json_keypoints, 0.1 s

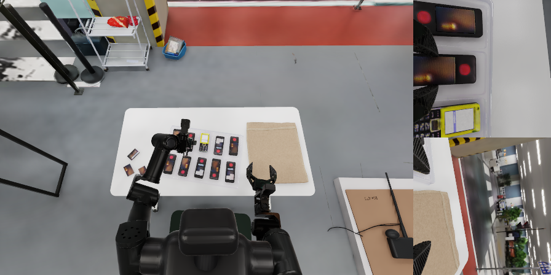R 436 -279 140, 99 -10 -12, -11 -99 -12, 95. L 584 134 40, 42 -5 -91, -11 -99 0, 43. Camera 66 -10 1243, 42 3 -91, 3 -100 -2
{"right": {"points": [317.4, -267.3, 154.0, 442.5, -222.7, 146.7, 429.4, -335.7, 132.8]}, "left": {"points": [534.0, 140.2, 148.8, 580.8, 102.9, 40.1, 587.7, 165.8, 39.9]}}

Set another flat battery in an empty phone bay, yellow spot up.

{"left": {"points": [536.1, 141.5, 151.8, 584.1, 107.6, 43.4, 590.2, 164.0, 43.3]}}
